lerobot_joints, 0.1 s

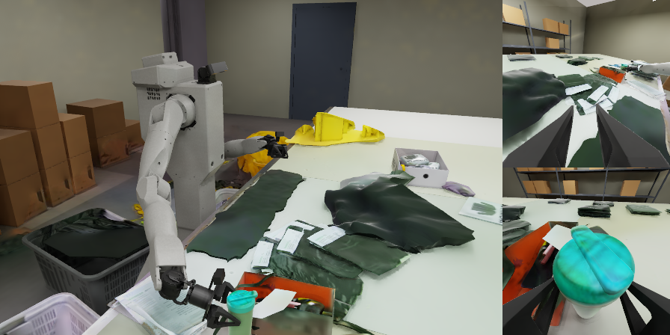R joints -23 -54 -6 27 -31 6 57, 598 -850 129, 94 16 -30, 17 -99 0, 84. L joints -18 27 2 -131 31 27 32, 450 130 271, 64 -77 -8, -76 -64 11, 35. Camera 928 -1651 881, -32 88 -34, 94 34 0
{"right_j1.pos": -23.1, "right_j2.pos": -53.9, "right_j3.pos": -6.0, "right_j4.pos": 27.3, "right_j5.pos": -30.9, "right_j6.pos": 6.5, "right_j7.pos": 57.3, "right_grip.pos": 93, "left_j1.pos": -17.7, "left_j2.pos": 27.1, "left_j3.pos": 1.6, "left_j4.pos": -131.0, "left_j5.pos": 30.9, "left_j6.pos": 27.3, "left_j7.pos": 31.6, "left_grip.pos": 39}

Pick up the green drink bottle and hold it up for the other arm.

{"right_j1.pos": -23.4, "right_j2.pos": -53.8, "right_j3.pos": -5.9, "right_j4.pos": 27.0, "right_j5.pos": -30.9, "right_j6.pos": 6.5, "right_j7.pos": 57.4, "right_grip.pos": 92, "left_j1.pos": -17.7, "left_j2.pos": 27.1, "left_j3.pos": 1.6, "left_j4.pos": -131.0, "left_j5.pos": 30.9, "left_j6.pos": 27.3, "left_j7.pos": 31.6, "left_grip.pos": 40}
